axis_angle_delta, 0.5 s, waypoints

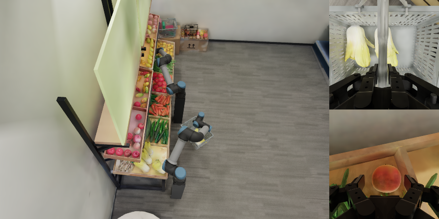R 637 -1345 379, 58 -21 -79, -29 -96 5, 72. L -238 -105 276, 0 0 -100, 61 -79 0, 17. Camera 146 1296 2679, 2 -56 -83, -100 -5 1

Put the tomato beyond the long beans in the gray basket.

right position: 1.0 -0.9 -3.1; rotation: 0.24 0.37 -0.90 34.8
left position: 0.0 0.0 0.0; gripper: 0.0
